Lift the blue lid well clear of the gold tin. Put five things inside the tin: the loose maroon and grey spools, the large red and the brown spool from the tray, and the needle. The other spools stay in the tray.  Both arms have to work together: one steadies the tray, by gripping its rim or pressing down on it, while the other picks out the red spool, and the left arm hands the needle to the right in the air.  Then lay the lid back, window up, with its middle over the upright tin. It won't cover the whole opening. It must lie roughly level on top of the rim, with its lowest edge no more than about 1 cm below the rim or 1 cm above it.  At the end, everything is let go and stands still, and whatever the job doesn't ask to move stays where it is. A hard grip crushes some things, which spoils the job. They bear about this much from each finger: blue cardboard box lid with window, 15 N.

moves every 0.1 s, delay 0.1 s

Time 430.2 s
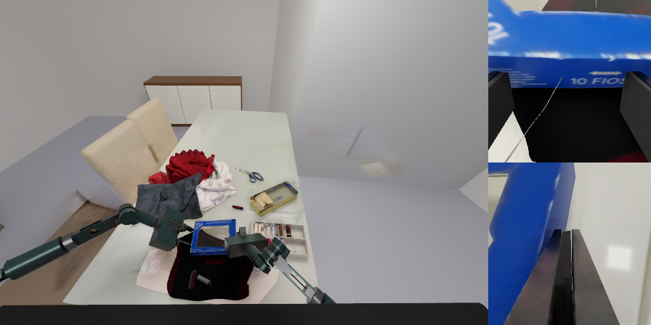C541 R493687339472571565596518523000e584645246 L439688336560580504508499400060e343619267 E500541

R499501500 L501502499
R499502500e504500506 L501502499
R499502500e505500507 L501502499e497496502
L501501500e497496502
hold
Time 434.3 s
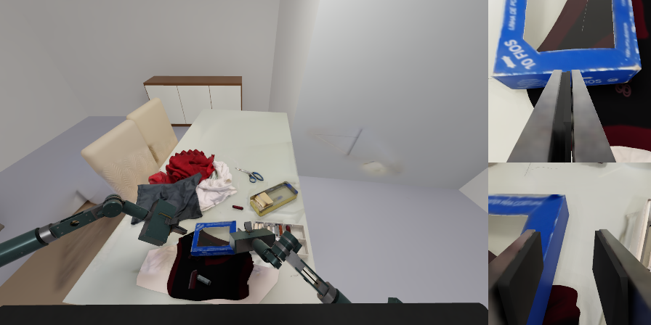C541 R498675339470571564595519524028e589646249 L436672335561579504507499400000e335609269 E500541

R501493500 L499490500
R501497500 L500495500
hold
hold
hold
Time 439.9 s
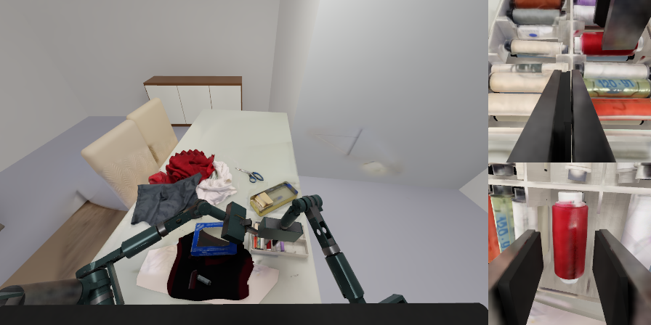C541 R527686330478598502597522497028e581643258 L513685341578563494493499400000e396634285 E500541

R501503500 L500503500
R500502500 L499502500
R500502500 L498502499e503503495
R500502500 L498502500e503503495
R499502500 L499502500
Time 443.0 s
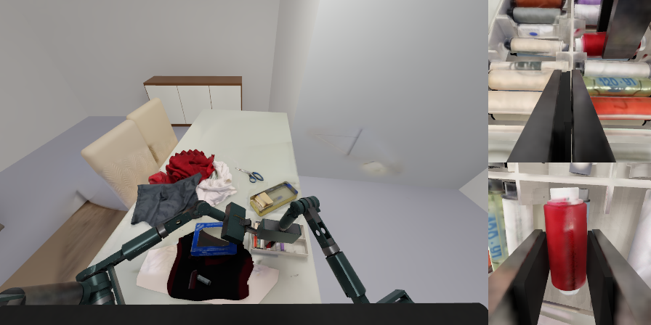C541 R526689331478598502597522497020e584643260 L513685341579561494493500400000e396635283 E500541

R500500500500500500505 L498502499
L498502499
L499502500
L499502500
R500494500 L499502500
R500488500 L499502499
R500486500 L498502499
R500489501 L498502500
R499489501 L499502500
R499486500 L499502500
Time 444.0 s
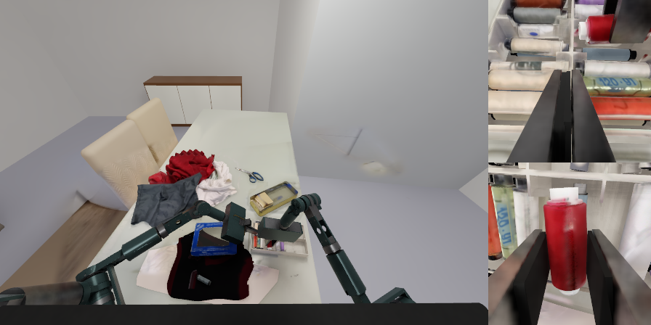C541 R527685330479598501598521497020e584643261 L513685341579561495493500400000e396635283 E500541

R499485500 L499502500
R500489501 L498502500
R500495501e505499505 L498502500
Re506500503 L499502499
L499502499
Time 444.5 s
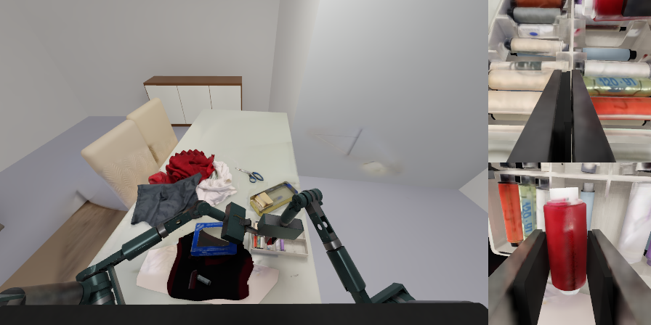C541 R526680330478598501598522497020e584642263 L513685341579561495493500400000e396635283 E500541

L499502500
L499502500
L499502499
L498502499
L498502500
L499502500
L499502500
L499502499
L499502499
L499502500
R502500506501499500500e500499502 L498502500
R507501523504497499500e500497510 L498502500
R515502545507495497500e499493520 L499502500
R523502564510493495500e498489529 L499502499
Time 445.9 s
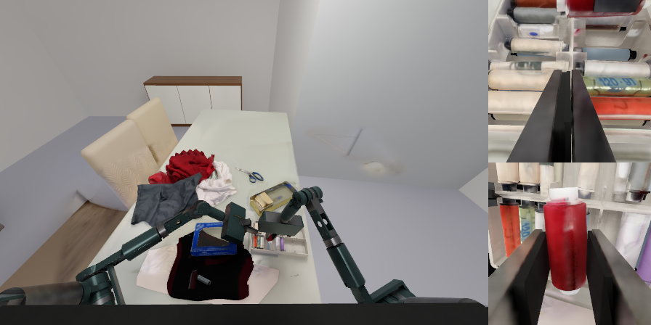C541 R529680340480598506598520503020e584640269 L513685341579561495493500400000e396635283 E500541

R530499576512491493500e498485535 L498502499
R536495582513489491500e497481538 L499502500
R539490584513487490500e496478540 L499502500
R539486580511486490500e497475540 L498502500
R538483572510487490500e497474537 L498502500
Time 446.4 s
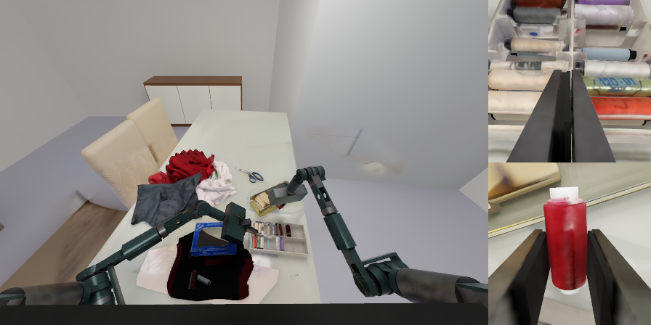C541 R546678378492597524597502525020e583633284 L513685341579561495493500400000e396635283 E500541

R534482562509488490500e498475532 L499502499
R528483550506489492500e498477527 L499502499
R521486537504491494500e498481520 L499502500
R512491521503495496500e499489511 L499502500
R503496507e500496503 L498502500
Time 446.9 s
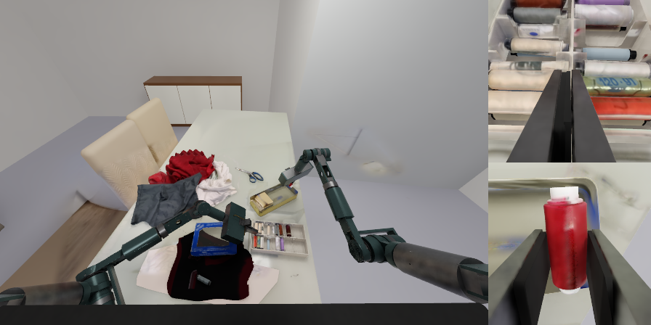C541 R562670406501593536589483543020e582621299 L513685341579561495493500400000e396635283 E500541

L498502499
L499502499
L499502500
L499502500
L499502499
L498502499
L498502500
L499502500
L499502499
L498502499
L499502500
L499502500
L498502500
R500513501e500501499 L499502499
R501540502e500504496 L499502499
R501560499e500506494 L498502500
R501551495e500505495 L499502500
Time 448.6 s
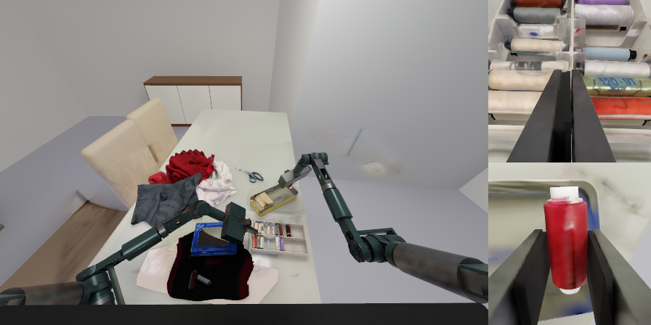C541 R562680407501593537588482543020e582622299 L513685341579561495493500400000e396635283 E500541

R500523496e500502498 L499502499
R500505499 L498502499
L499502500
L499502500
L499502499
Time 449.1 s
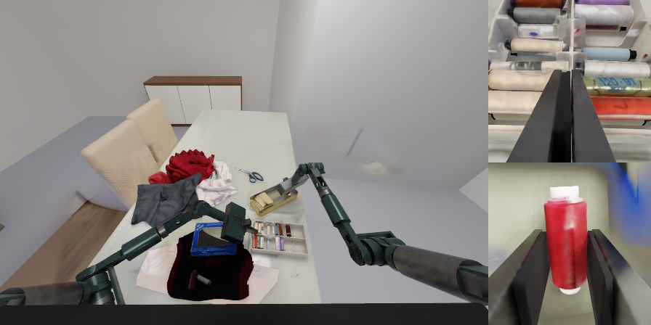C541 R562690406501593536588483544020e582623297 L513685341579561495493500400000e396635283 E500541

L499502499
L498502500
L498502500
L499502499
L499502499
L499502500
L499502500
L499502499
L498502500
R500500500500500500514 L498502500
R500500500500500500509 L499502499
L499502499
L499502500
L499502500
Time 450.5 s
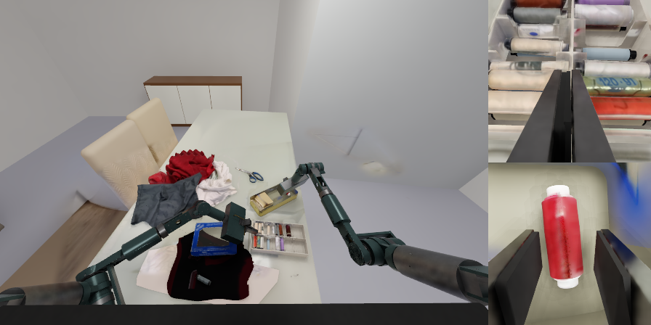C541 R562690406501593536588483544029e582623297 L513685341579561495493500400000e396635283 E500541

L499502499
L498502499
R500494500 L498502500
R500488500 L499502500
R500485500 L499502500
R500486500 L499502499
R499486500 L499502499
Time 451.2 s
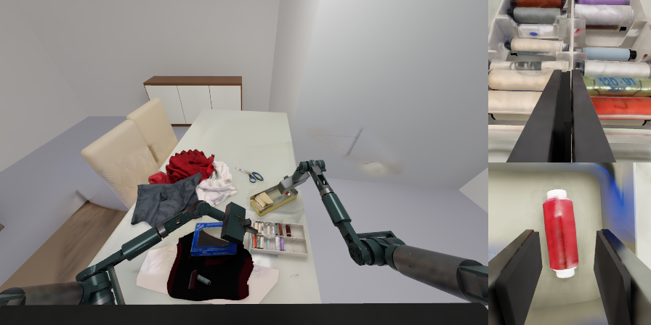C541 R562686406501594535588483544029e582623297 L513685341579561495493500400000e396635283 E500541

R499486500 L499502500
R500486501 L498502500
R500486501 L499502499
R500492500 L499502499
R500497500e505499502 L498502500
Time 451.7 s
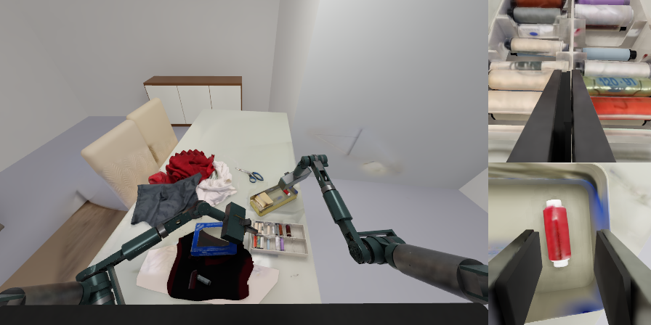C541 R562679406501594535588483543029e582622298 L513685341579561495493500400000e396635283 E500541

Re505499502 L499502500
L499502499
L499502499
L499502500
L498502500
L498502499
L499502499
L499502500
L499502500
L499502499
L499502499
R500500499500501501500e502501500 L498502500
R499499497500504504500e508503498 L498502500
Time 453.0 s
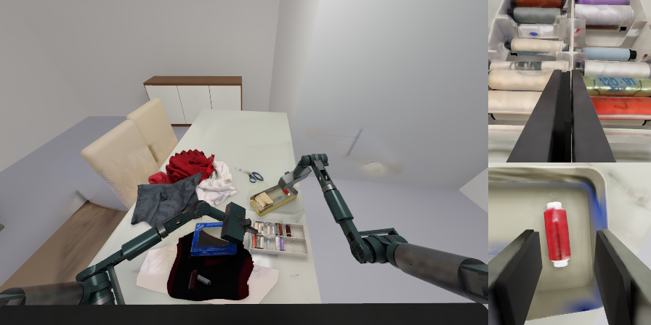C541 R562678406500594535589484543029e585623298 L513685341579561495493500400000e396635283 E500541

R499499492500507507500e516507495 L499502499
R498499487499509510500e524510492 L499502499
R495500480498510512500e530511490 L499502500
R492500471496511513500e534512486 L499502500
R489502461494510514500e538512484 L499502500
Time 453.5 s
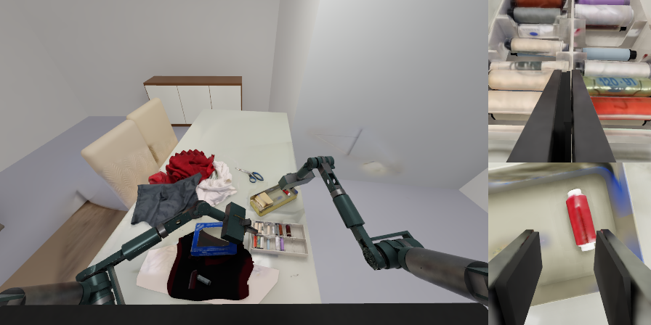C541 R559677399489593534596501529029e595626295 L513685341579561495493500400000e396635283 E500541

R486503453491509514500e540510482 L499502500
R485506444488508513500e540508481 L498502499
R485506437486507512500e539506480 L498502499
R487506434485506510500e537504480 L499502500
R489505436485504508500e533502482 L499502500
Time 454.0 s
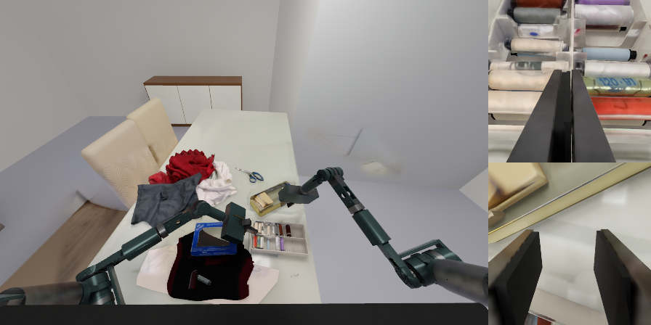C541 R549679367467593516594532507029e615630286 L513685341579561495493500400000e396635283 E500541

R492504442486503506500e527500485 L499502499
R496503454489502504500e521499488 L499502499
R498502472494501502500e512499493 L499502500
R500501489e505500497 L499502500
R500500498 L499502499
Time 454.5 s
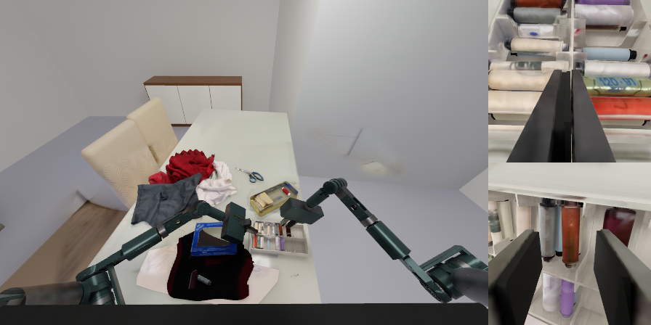C541 R547680348461592502592539499029e625630280 L513685341579561495493500400000e396635283 E500541

L498502499
L498502500
L499502500
L499502499
L499502499
L499502500
L499502500
L499502499
L499502499
L498502499
L499502499
L499502500
L498502500
R498504499500500500490 L499502500
R497508498500500500490 L499502499
R497508497 L499502499
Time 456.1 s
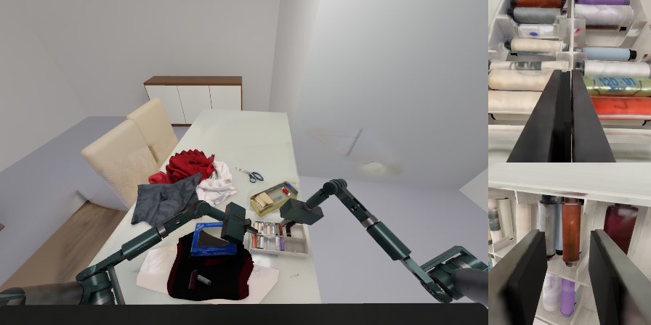C541 R546681348461592502592539499021e625631280 L513685341579561495493500400000e396635283 E500541

R497507498 L499502499
R497507499 L499502500
R497507498 L499502500
R498506498 L499502499
R498505499 L499502499
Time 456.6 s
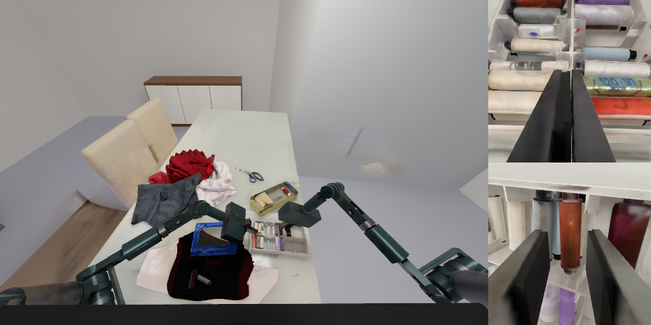C541 R545684347461592502592539498020e624632279 L513685341579561495493500400000e396635284 E500541

R498504500 L499502500
R498504499 L499502500
R498504499 L499502499
R498504499 L498502499
R498504500 L498502500
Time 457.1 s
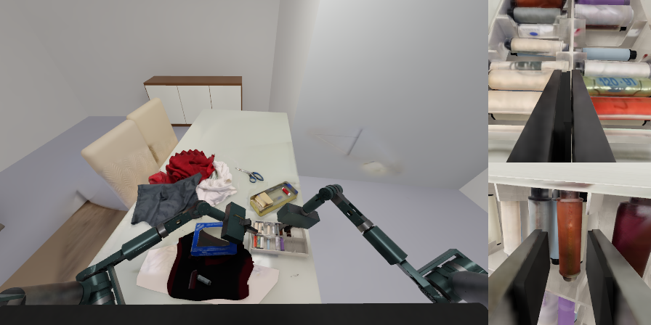C541 R544687347461592502592539498020e623632278 L513685341579561495493500400000e396635283 E500541

R499503500 L499502500
R499502500 L499502499
R499502500 L499502499
R499502499 L499502500
R499502499 L499502500
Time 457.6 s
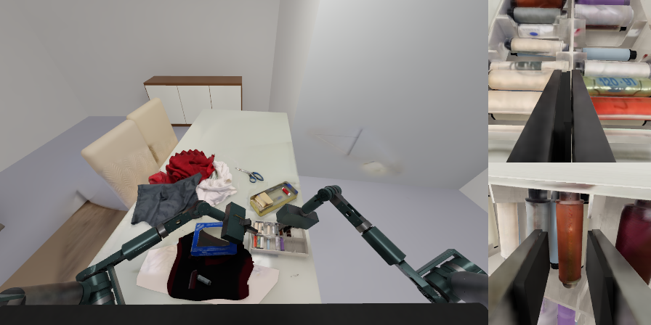C541 R544688347461592502592539498020e623633278 L513685341579561495493500400000e396635283 E500541

R499503500 L499502499
R499502500 L498502499
R499502500 L499502499
R499502500 L499502500
R498502499 L499502500
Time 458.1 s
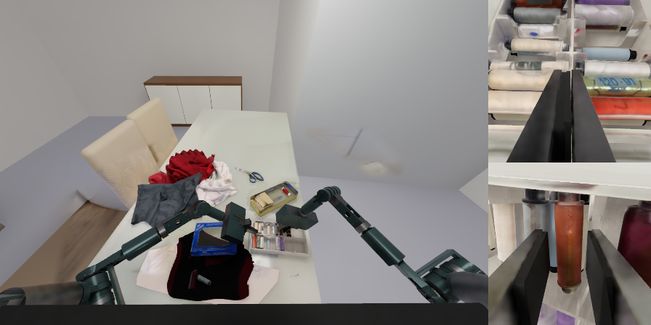C541 R543689347461592502592539498020e622633278 L513685341579561495493500400000e396635283 E500541

R499502500 L499502499
R499503500 L498502499
R499502500 L499502500
L499502500
L499502499
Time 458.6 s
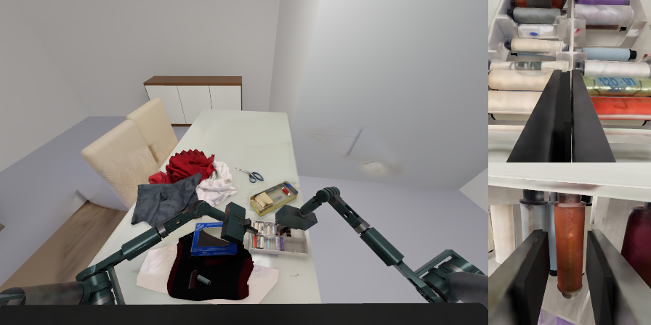C541 R543690347461592502592539498020e622633278 L513685341579561495493500400000e396635283 E500541

L499502499
L499502500
L499502500
L499502499
L499502499
L499502500
L499502499
L498502499
L498502500
L499502499
L499502499
R500500500500501500489 L499502500
R500500500499501500489
R500500500499500500495 L499502499
L499502499
L499502500
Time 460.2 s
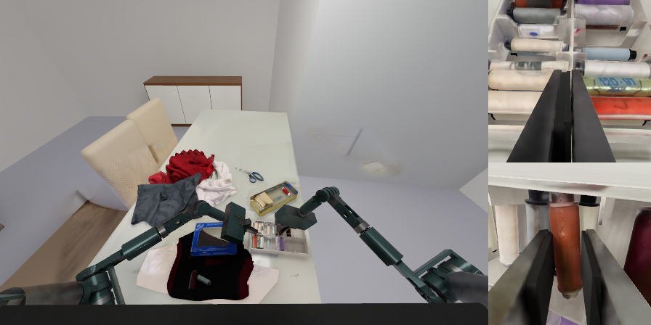C541 R542690347460592502592540498014e621633278 L513685341579561495493500400000e396635283 E500541

R501500500500500500505 L499502500
L499502499
L500500499
L502498499
R500495500 L502498499
R500491500 L502498499
R500490500 L502498499
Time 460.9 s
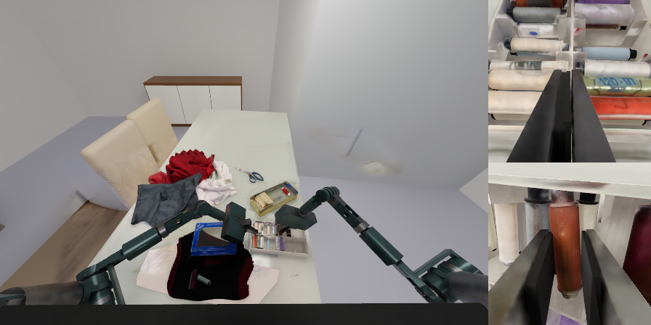C541 R542689346461592501592539498014e621633278 L513685341578562495493500400000e397635284 E500541

R500491501 L502498500
R500491501 L501498500
R500492501 L501498500
R500494501
R500491501 L501494499
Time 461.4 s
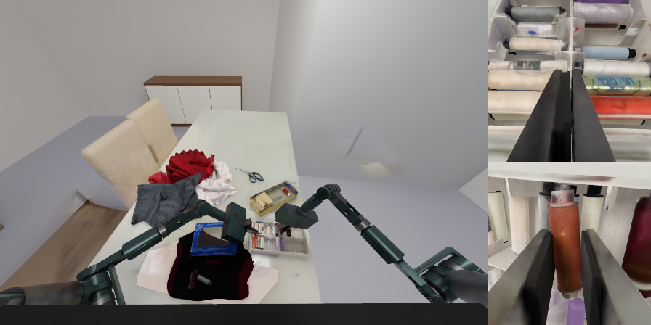C541 R542686346461592501592539498014e622632279 L513685341578562494493499400000e397635284 E500541

R500487500 L501488500
R501485501 L501486500
R501485501 L501487500
R500491501 L500493500
R500497501 L500498500
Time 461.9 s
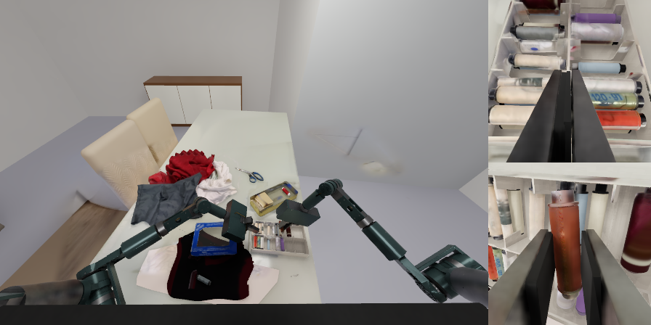C541 R542679346461592501592539498014e622631281 L514679341578562494493499400000e396634285 E500541

hold
hold
R500501507503498498500e499498504
R500504526508493494500e494491517
R501504550515486488500e489480533
R504500569521480482500e485470544
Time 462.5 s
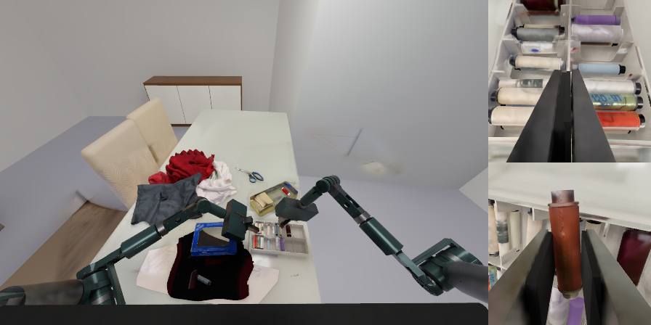C541 R543680354467594507594532508014e621627286 L514679341578562494493499400000e396634285 E500541

R512493581524476477500e483462548
R519484586524475473500e483456547
R524474583522477472500e484455541
R523470568517482476500e487462531
R516478542510489485500e492476518
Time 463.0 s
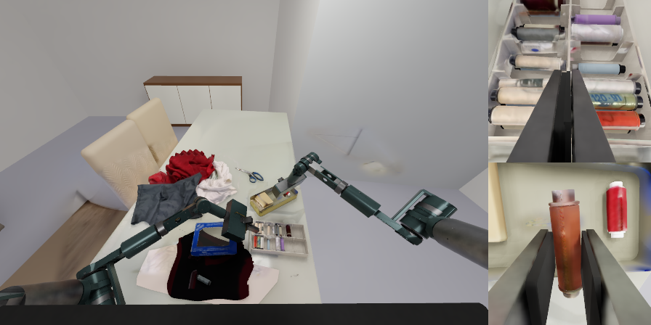C541 R552673395501592539584478550014e613609307 L514679341578562494493499400000e396634285 E500541

R505490516504496494500e497490507
R501498503
hold
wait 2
R499520502e495506497
R500559502e486518491
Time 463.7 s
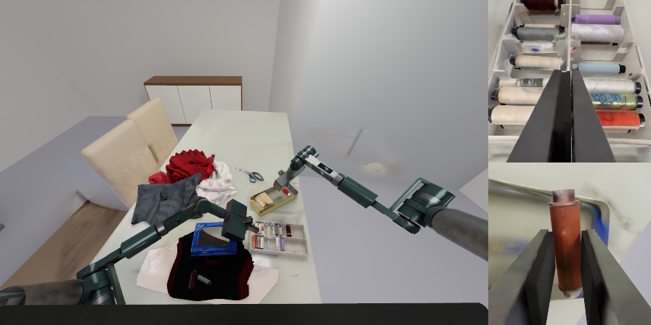C541 R554672404506588546578467553014e610605310 L514679341578562494493499400000e396634285 E500541

R501568496e484521489
R500537493e492511493
R499509497
hold
hold
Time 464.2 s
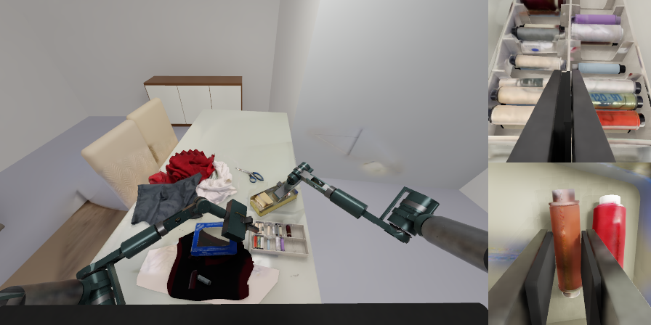C541 R555691402507589545578467554014e606610308 L514679341578562494493499400000e396634285 E500541

hold
R500500500500500500514 L500496500500500500530
R500500500500500500509 L500492500500500500530
R500495500 L500492500500500500514
R500490500 L500494500
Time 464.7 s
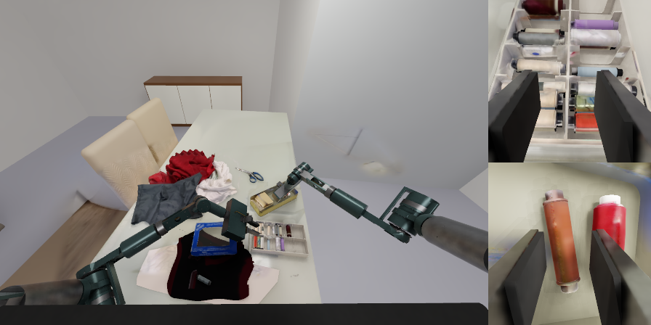C541 R555690402507589545577467554023e606610308 L514677340578562494493499400030e396634285 E500541

R500489501 L499495501
R501491501 L500496501
R500492500 L500496500
R500492500 L500496500
R500493500 L500496500
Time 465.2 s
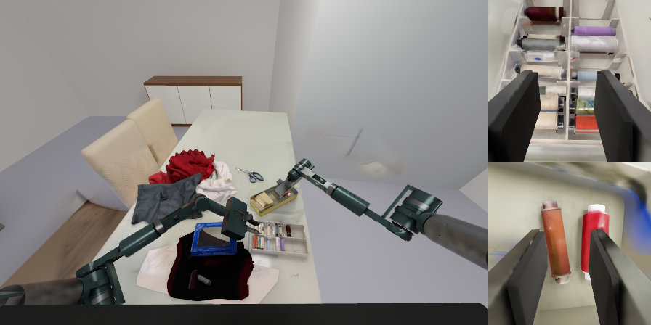C541 R554685402507589545577467554023e608608309 L514675341578562494493499400030e396634286 E500541

R500494501 L500497500
R500494501 L500497500
R500494500 L500497500
R500496500
R500497500 L500499500e504502497
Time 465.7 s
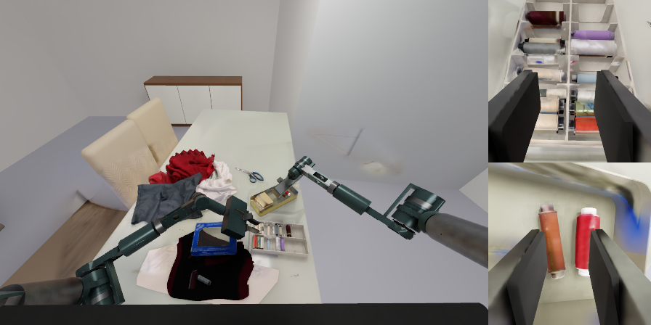C541 R554682402507589545577467554023e608608309 L514673341578562494493499400030e396634286 E500541

R500497500 L500498500e504502497
R500496500 L501498500
R501496500 L500499500
R500497500 L500499500
R500498500 L500498500
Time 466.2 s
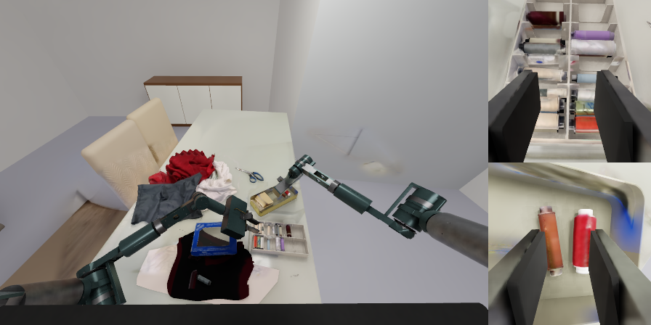C541 R554681402507589545577467554023e609607309 L514673341578563494493499400030e396634285 E500541

R500497500
R500497501
R500498501 L500499500
R500498500
R500497500 L500498500
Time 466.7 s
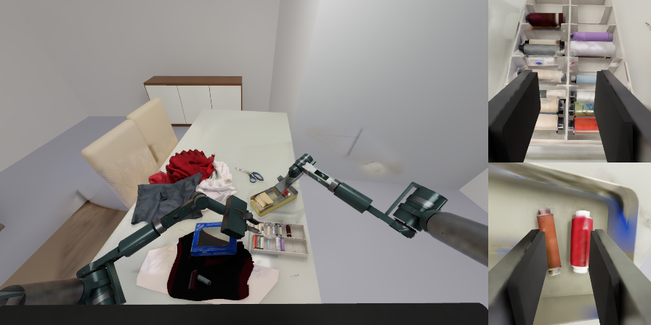C541 R554679402507589545577467554023e609607310 L514672340578562494493499400030e396634285 E500541

R500497500
R500498500 L500498500
R500498500
R500497500
hold
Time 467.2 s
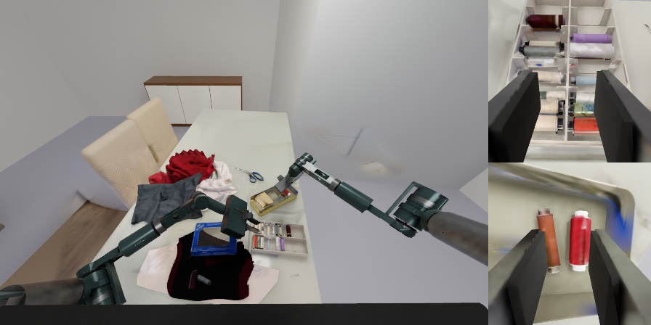C541 R554678402507589545577467554023e609606310 L514672340578562494493499400030e396634286 E500541

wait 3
L500500501e501499501
L497502505498498502500e502498502
L494505510496495505500e504497504
L492508514494493507500e507496506
L489509518493491508500e509496507
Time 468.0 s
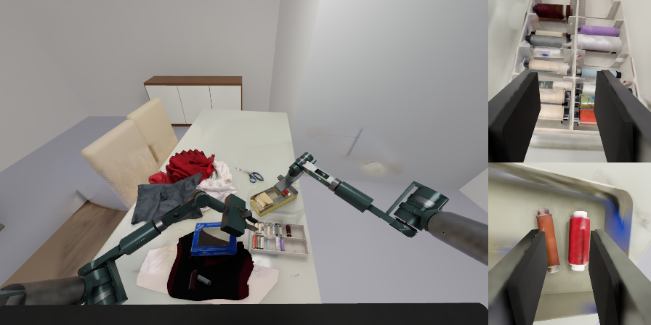C541 R554678402507589545577467554023e609606310 L511674344574567495499493400030e398633287 E500541

L486510522492488510500e510495507
L484511524490485511500e511493509
L482510525490483512500e512492510
L479510526489482513500e514491510
L477509526489480513500e515490511
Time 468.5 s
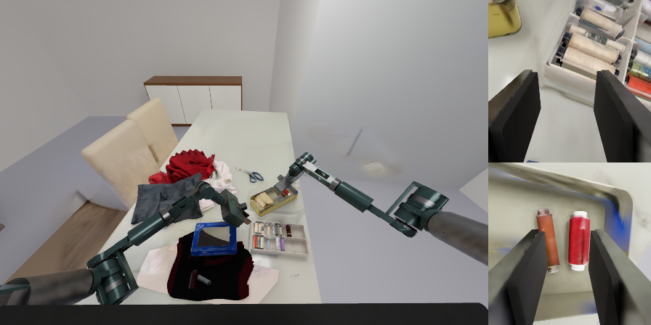C541 R554678402507589545577467554023e609606310 L501680356558581500531478408030e404629292 E500541

L475508526489478513500e515490510
L474506524489477513500e515489510
L474504522490476514500e515488510
L473502520491475514500e515488510
L473500517492475513500e515489509
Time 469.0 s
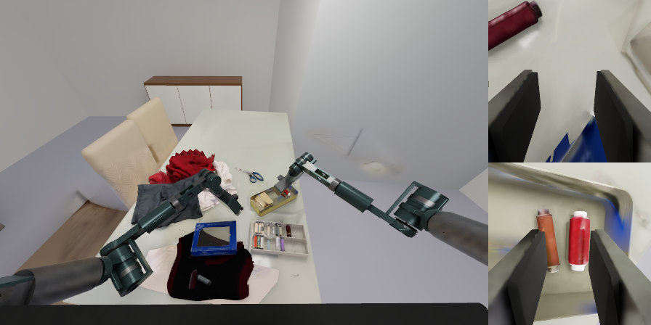C541 R554678402507589545577467554023e609606310 L488684367537593503570474433030e411624297 E500541

L474499514493476512500e514489508
L476497511494476512500e514488508
L478495509495478511500e513488507
L480495507496480510500e513489506
L482495505497482509500e511490506
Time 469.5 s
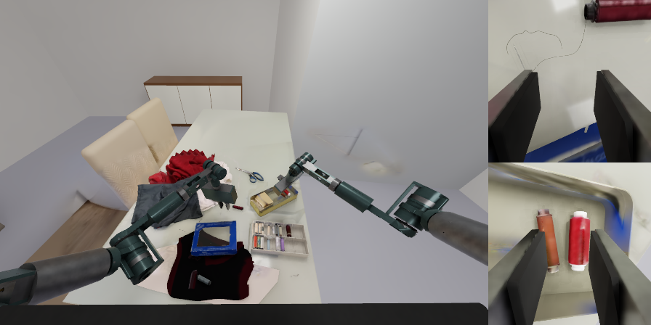C541 R554678402507589545577467554023e609606310 L473682373511599502597490477030e418618301 E500541

L485495503497484508500e509491505
L488495503498487506500e508492504
L492496502499491504500e506495503
L496497501499496503500e503497502
Le502498501
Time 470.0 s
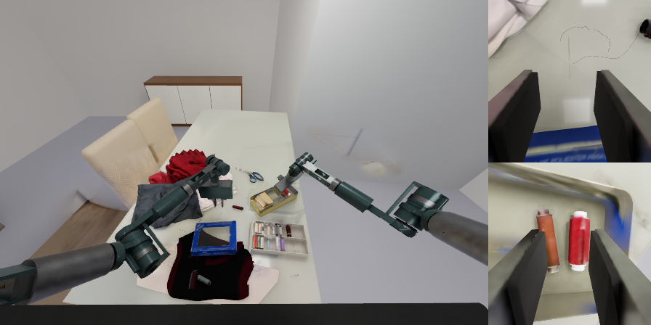C541 R554678402507589545577467554023e609606310 L467681374501600500600499497030e422615303 E500541

hold
hold
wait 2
R490500497501498501500e499501500
R461499486502495503500e493502500
R425498469504490506500e485503500
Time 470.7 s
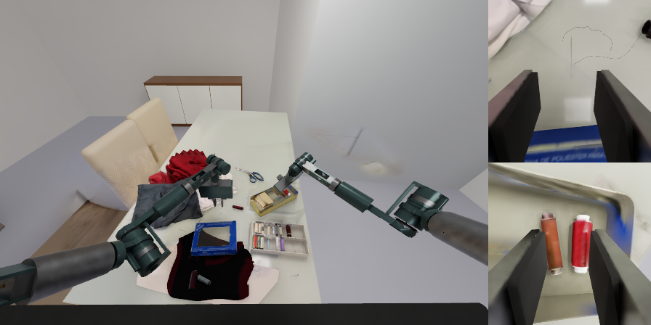C541 R551677401505589546577467555023e608606310 L467680374500600499600500498030e422614303 E500541

R393497447505485510500e479503500
R377496422504481512500e474503500
R373495397502479514500e471503500
R381494376499477516500e470502499
R400495362496477515500e471501499
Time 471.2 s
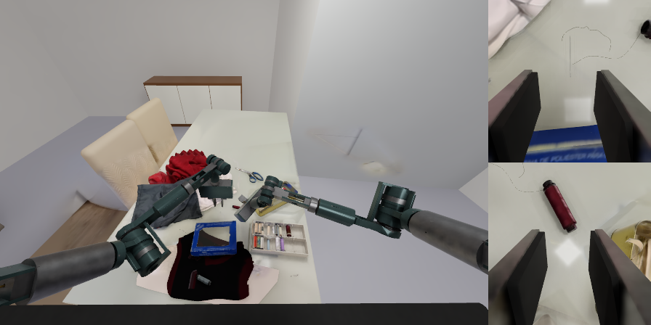C541 R493675363471583548564479574023e597608310 L467680374500600499600500498030e422614303 E500541

R426496362494479512500e472499499
R449496374493481510500e476499499
R471497400494485507500e482499499
R487498439496491504500e489499499
R496499477499497501500e496500500
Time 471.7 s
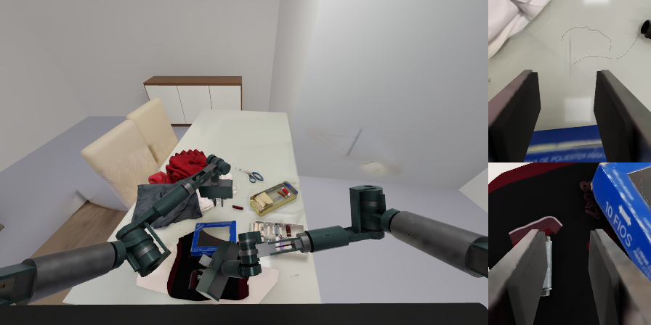C541 R463673297442578523537500593023e585608309 L467680374500600499600500498030e422614303 E500541

R499500497
hold
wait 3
R499506500500500500507
R498512500500500500507
R499509500
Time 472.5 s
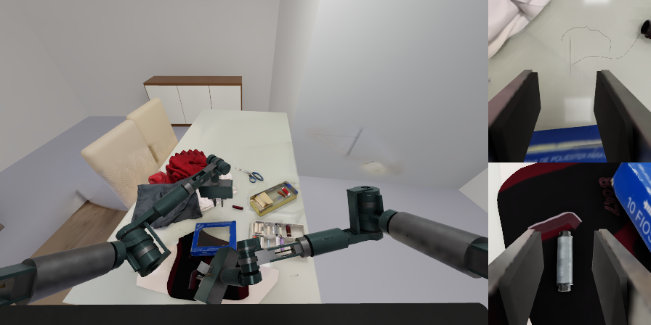C541 R462675298442578523537500593030e584609308 L467680374500600499600500498030e422614303 E500541

R499509500
R498511500e502513491
R499511499e502514490
R499510499
R499509500
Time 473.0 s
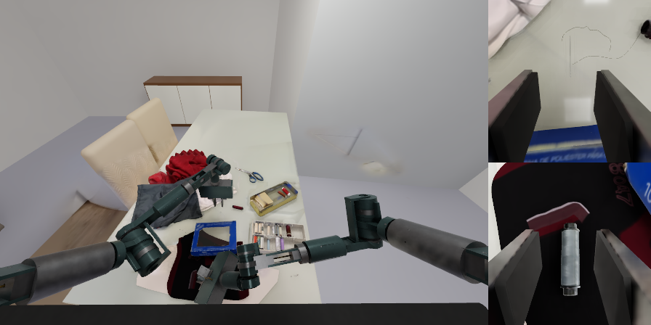C541 R461680297442578523537500593030e584613305 L467680374500600499600500498030e422614303 E500541

R499509500
R499507500
R499506500e502510492
R499506500e502511490
R499506499
